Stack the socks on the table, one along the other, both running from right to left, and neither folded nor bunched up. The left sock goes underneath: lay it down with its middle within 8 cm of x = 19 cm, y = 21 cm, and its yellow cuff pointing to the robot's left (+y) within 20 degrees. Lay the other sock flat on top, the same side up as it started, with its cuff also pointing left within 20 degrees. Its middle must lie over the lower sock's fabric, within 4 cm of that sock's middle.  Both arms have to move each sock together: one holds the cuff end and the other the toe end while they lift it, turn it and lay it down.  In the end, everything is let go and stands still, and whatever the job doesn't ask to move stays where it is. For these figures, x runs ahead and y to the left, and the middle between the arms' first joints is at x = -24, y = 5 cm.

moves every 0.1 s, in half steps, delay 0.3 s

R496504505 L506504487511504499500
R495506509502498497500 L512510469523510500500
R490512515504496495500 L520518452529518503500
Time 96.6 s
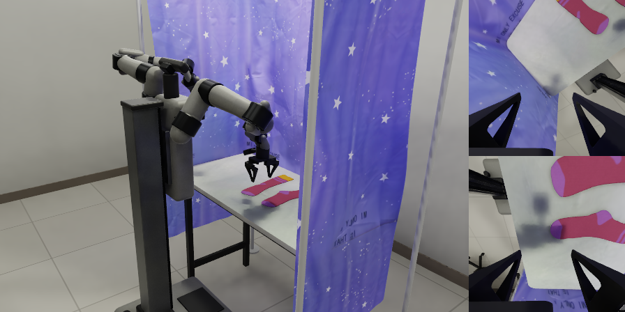C520 R530670655497600498581503559089e520582580 L465622741527594520490523403089e376555717

R490516515504496495500 L530518453533522501500
R488516518504494495500e507498521 L531520461530524501500
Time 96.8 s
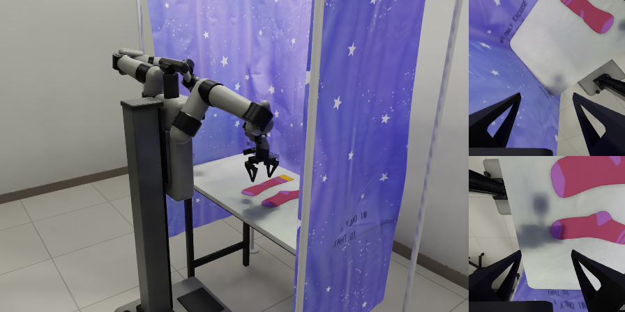C520 R529671656497600499580503560089e521583581 L465623739527593527488530405089e377555718

R491514518504496495500e508494522 L533522462527526501500e549468490
R497506520505496494500 L541518474528528500500e557440464
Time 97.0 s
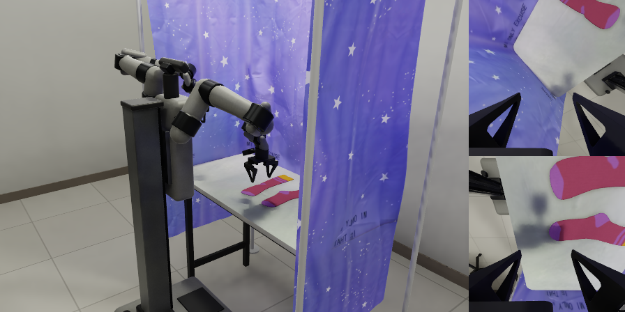C520 R528672657499600500579501561089e521584582 L468624736529589536482542411089e380555720

R499502527507494491500 L550504492535530498500e572416445
R494508521505494494500 L558502498534534499500e582424453
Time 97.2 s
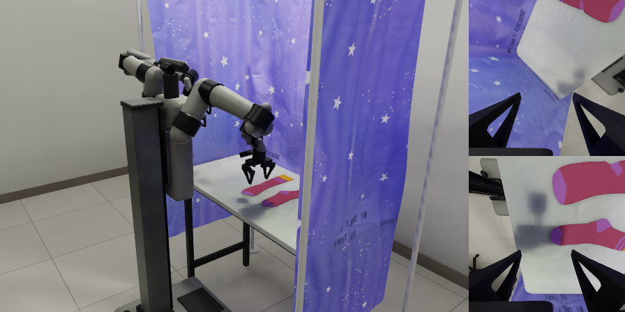C520 R525675658498600500579502562089e522584584 L469630729529588537473544414089e384554721

R491512518504496495500 L558504498530534501500
R491512518504496495500e508502522 L557516499523534503500
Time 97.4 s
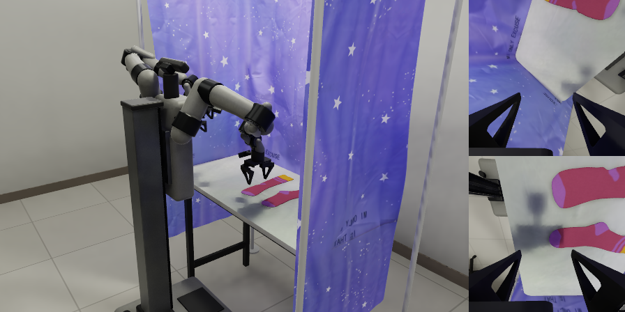C520 R526675661502600503577497563089e523585585 L472633728533585542466552421089e391548717

R490514515504496495500e507500523 L548524500521534506500
R495508519503496493488 L554528503516534505488
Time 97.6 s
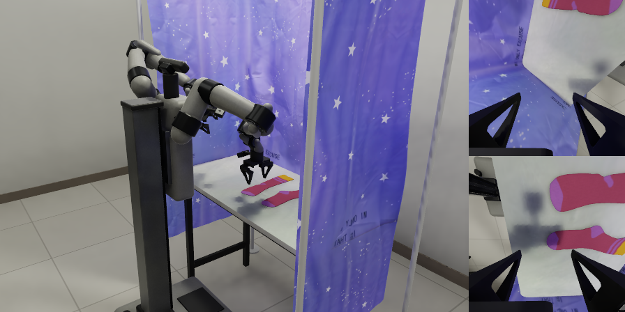C520 R525675663503600504576495565089e523586587 L478633728537581545458559431089e399542714

R496504525506494492488 L552538503512534507488
R492510519505494494482 L551544507511534509483
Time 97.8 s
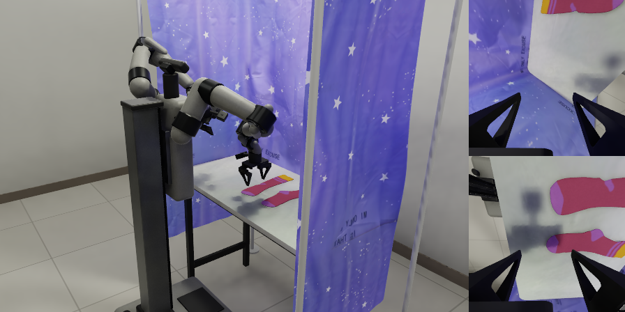C520 R523678663503600504576495565089e524586588 L483635728542578547449563441089e406540713

R493512515504496495489 L553546507510534510490e551530538
R490514515504496495483 L555546508508536512483e546536542
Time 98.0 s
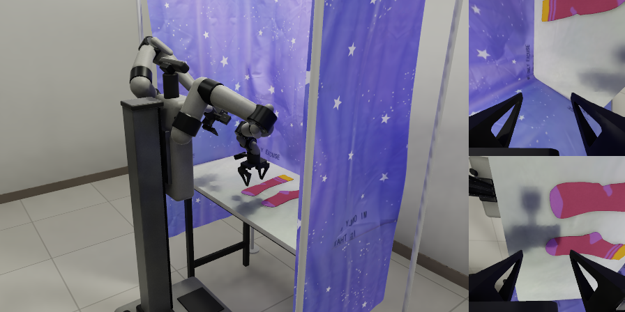C520 R522678666505600507574491567077e525587590 L489637729546576546442565451076e412540715

R492514517502496494489e507506523 L554550510506534512489
R494510511501498496494e505498519 L529532508504520508495
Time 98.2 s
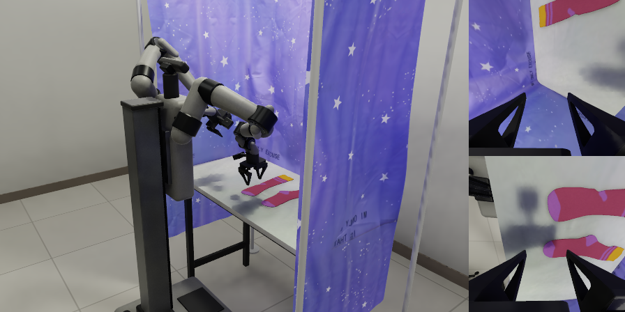C520 R522679668507599509573489568065e525588591 L494642730549575544434565463065e417542718

R497504513504498495488 L533534501504522508489
R502502517505498494488 L547542502507530511489e530536529
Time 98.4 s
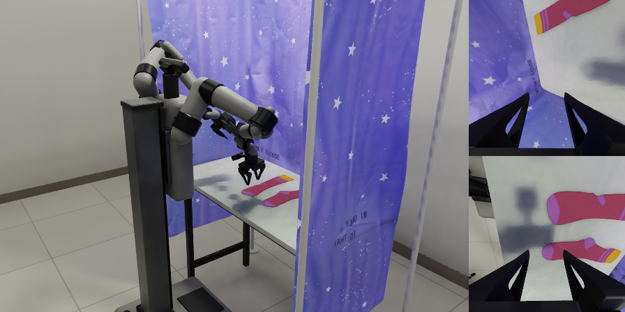C520 R520681669508599510572488569054e526590593 L500645733551576541428564472053e422545720

R497506510502498497494 L538534507507522508494e519538533
R495508509502498497500 L535536505502520507500
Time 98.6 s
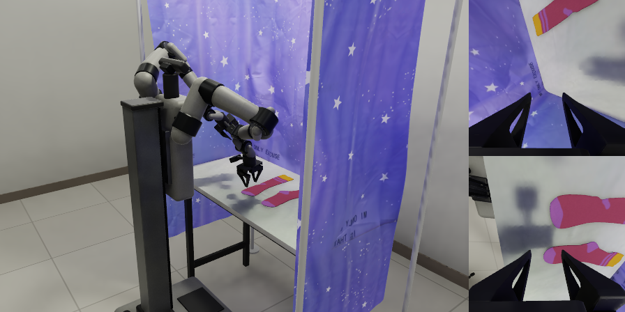C520 R520682670508599510571487569048e526590595 L503647733552576538425563478048e425547722

R496512512502496494500 L543544514505526509500
R495510509 L540536511507522508500
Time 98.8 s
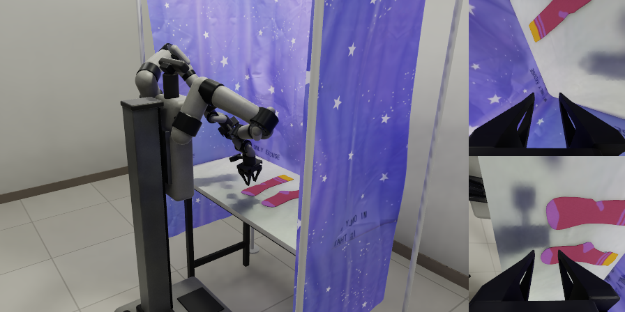C520 R519682672509599512570485570041e527591595 L508651733554577535422561487041e428549724

R493510509502498497500 L537540496505524509500e530534517
R496512512504498495500 L548546500507528511500e533542519
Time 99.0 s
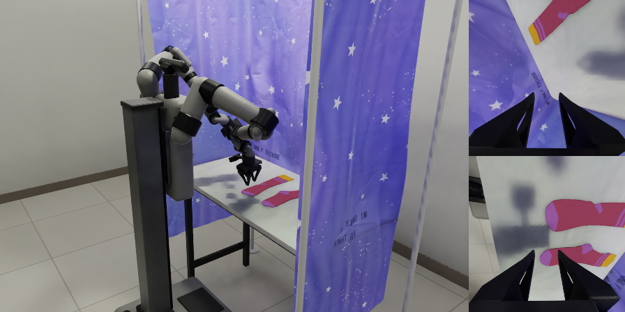C520 R519683673511599513569484570041e527592596 L513654737555577533420559495041e430552725

R495512509e503504518 L543540507505522507500
R493512509502498497500e503502518 L543540501505522507500
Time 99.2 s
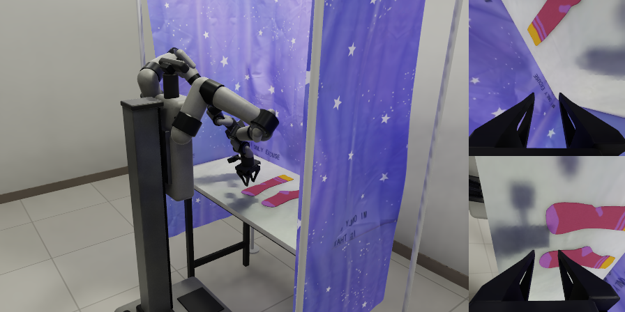C520 R518684674511598513569483571041e527593598 L515657737554578531418556503041e434555726

R494508513504496495500 L551546497507528508500
R497506516504496495500 L547544499507524508500
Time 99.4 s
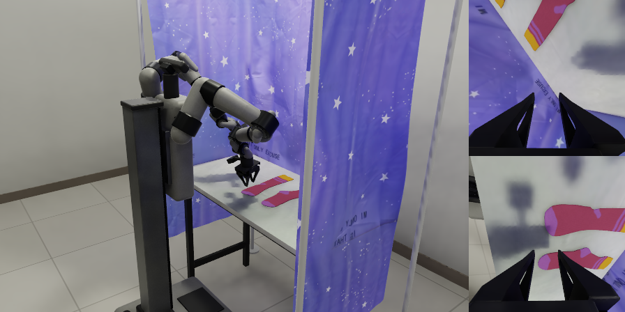C520 R517686675512598514568482571041e527594599 L521661740555578530417555510041e437558728

R496510512501496496500 L546544493507524508500
R494512513504496495500 L553548491508528506500e538552507
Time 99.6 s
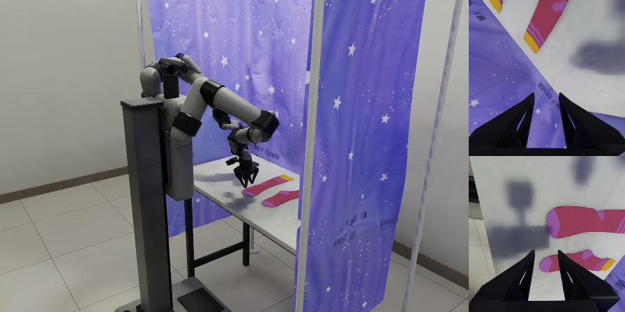C520 R517686676512598515567480571041e528594600 L525665740556579526417552519041e441561728

R491512511 L552544493506524505500e532552508
R494514508502498497500 L546550491505522507500
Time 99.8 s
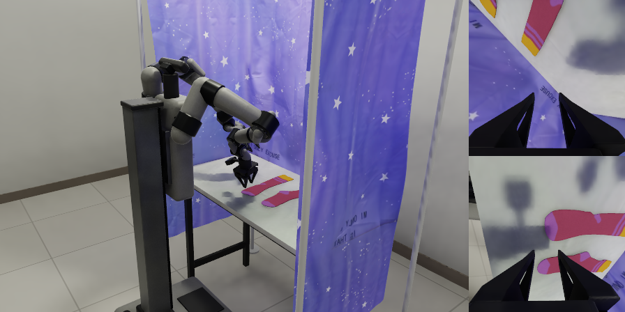C520 R517687677513598516566479572041e528595602 L529669741555580525417549527041e445565728

R496514512502498494500 L549554490509526507500
R493514509 L550550486509524505500
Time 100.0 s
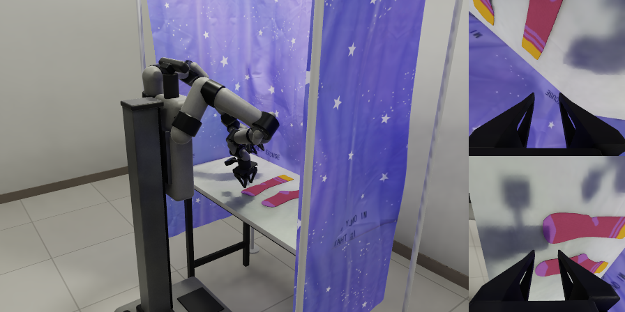C520 R515688679513598517565478573041e528597603 L536672741557579522420548535041e449570728

R491516511502496497500 L553548478507524503500
R494516511504496495500 L555552480510524503500
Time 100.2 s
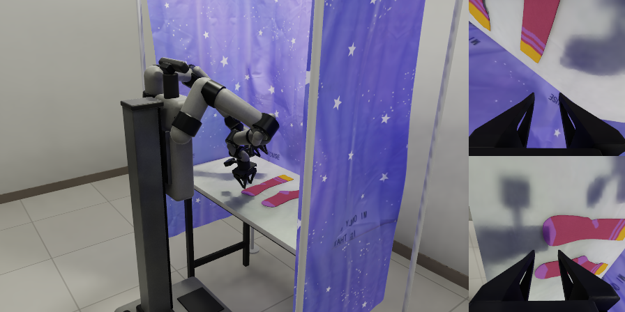C520 R515689680515597518564476573041e528598604 L540677743556580521421544544041e453574728

R494516508 L552548480509522502500
R492508507 L533534475503516502500
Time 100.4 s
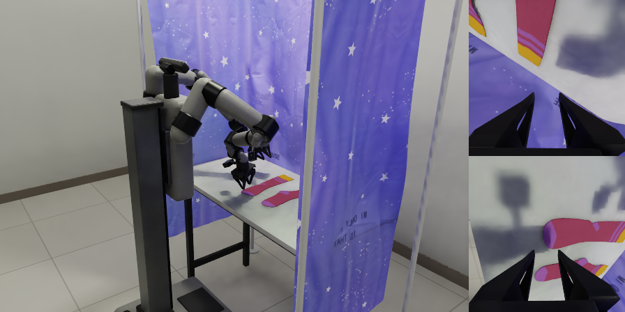C520 R514691681516597519564475573041e528600605 L545681742557580520424541551041e457580726

R498506506502498497500 L527526476503514500500
R501508506 L529524480504514498500
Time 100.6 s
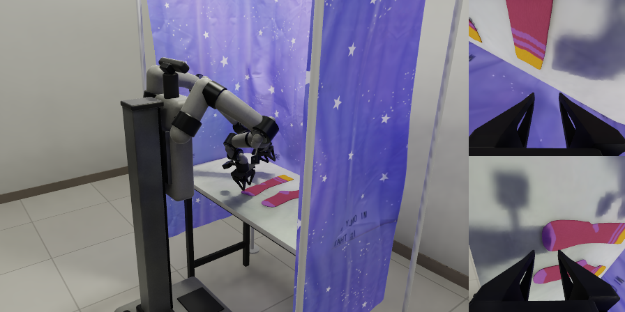C520 R514692682516597520563475574041e528601606 L550686743557580520428537558041e461584724

R498510503 L528526481503512500500
R496506505 L523524478500510500500
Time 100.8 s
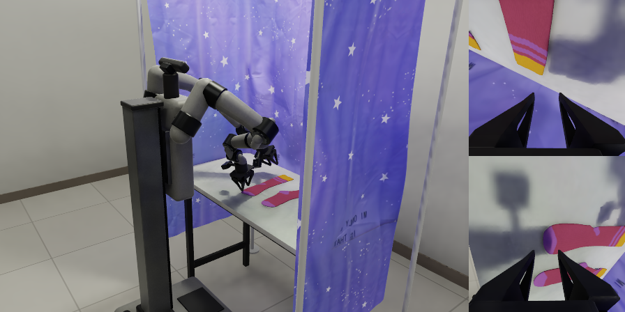C520 R513693682516596521562474574041e528602606 L552688741557580519430536561041e463588722

R499504504502498497500 L520518478501510498500
R500504503 L517514483501508498500
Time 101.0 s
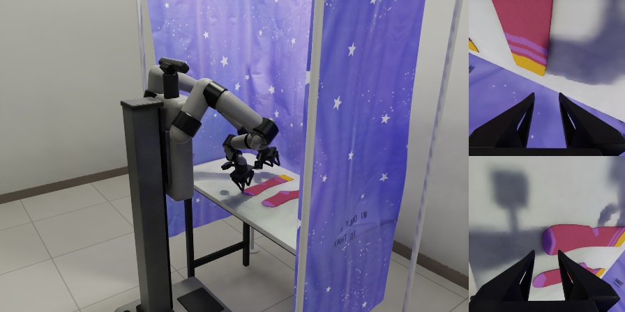C520 R513694683516596521562474574041e528603607 L555691742558579519432534564041e465591721

R500506500 L514512483500508500500
R499504502 L512510484498506499500
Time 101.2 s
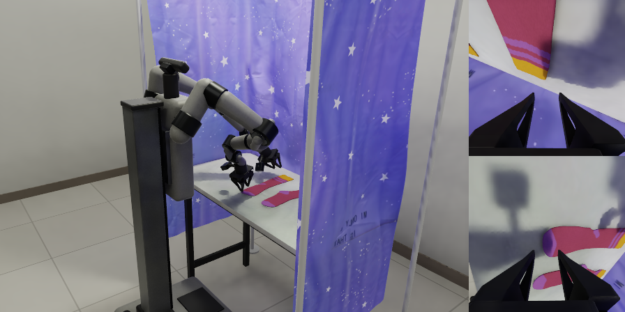C520 R513694683517596521562473574041e528603607 L556692741559579519433534566041e467593719

L512508484498506499500
R498502503 L511510483498506499500
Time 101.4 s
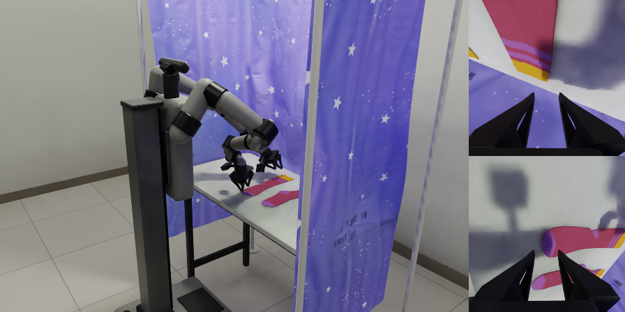C520 R513694683517596521561473574041e528604607 L557693741559579519434533568041e467595718

R499504502 L511510483500506500500
L510508485
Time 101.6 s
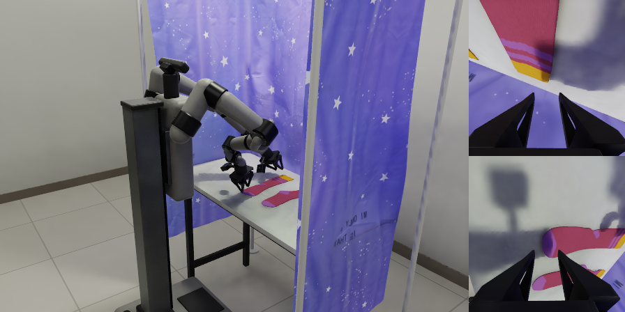C520 R513695683517596521561473574041e528604607 L558694740559579518435533568041e468596717

L507504485
L504502488
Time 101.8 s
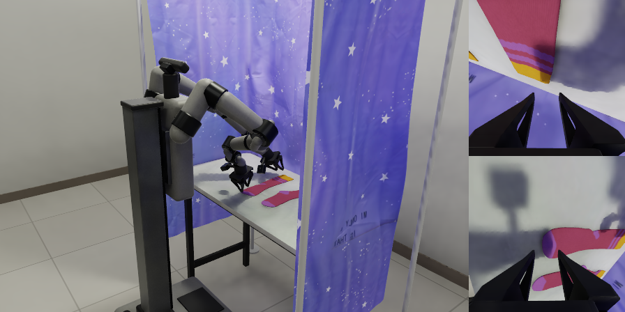C520 R512695684517596522561473574041e528604608 L559695740559579518436532569041e469597717

L502502488
L502502488
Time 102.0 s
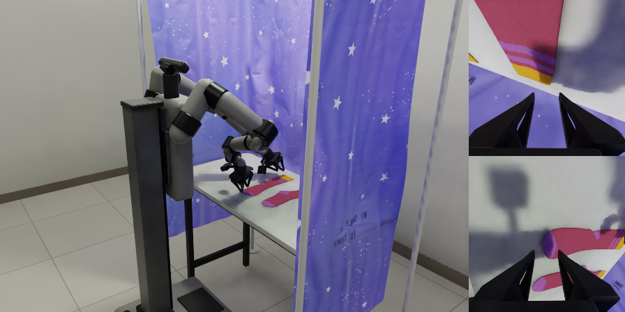C520 R512695684517596521561473574041e528604608 L560695740559579518436532570041e469597716

L502502488
L502502491
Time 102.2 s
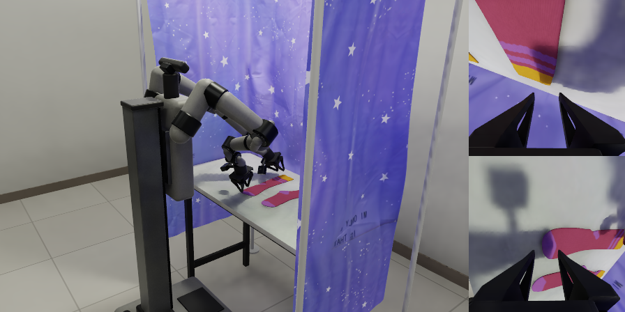C520 R512695684517596522561472574041e528605608 L560695740559579518436532570041e469597716

L502502491
L501502493
hold
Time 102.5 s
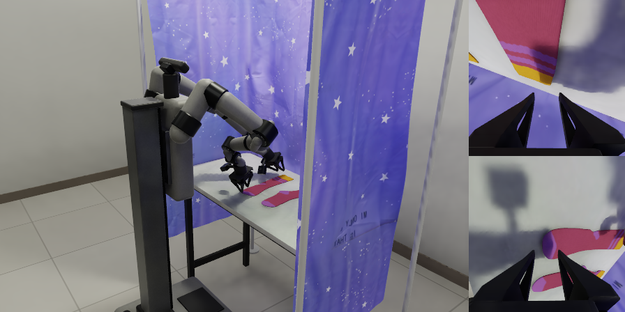C520 R512695684517596522561472574041e528605608 L560695739559579518436532570041e469597716

hold
hold
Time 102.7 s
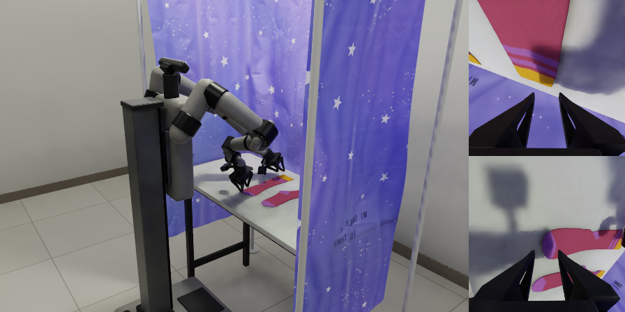C520 R512695684517596522561472574041e528605608 L560695739559579517437533570041e469598716

R502506501 L502506501
R504516501 L504514501498500499500
R503522502 L505520497
R502518507 L504520495
